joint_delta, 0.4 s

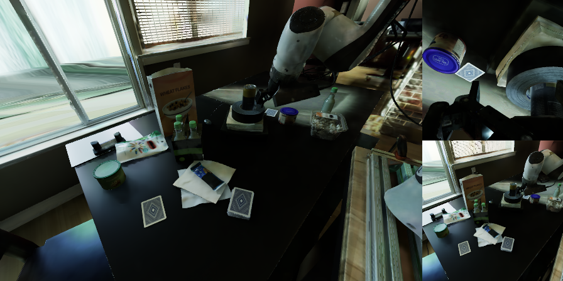R joints -43 9 16 -145 -99 159 109, 446 -227 172, 27 -49 -83, 70 69 -18, 89. Camera 249 431 463, 51 -63 -59, -80 -60 -4

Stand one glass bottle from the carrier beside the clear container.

R524475541485691541185501
